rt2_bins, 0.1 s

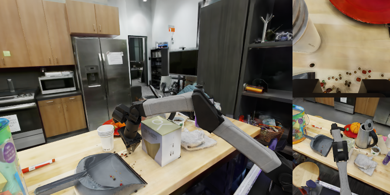R 512 233 13, 50 -5 -86, -10 -99 0, 21. Camera 5 548 449, 74 -62 -27, -65 -76 -4

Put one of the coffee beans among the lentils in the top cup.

0 128 128 128 128 128 128 187
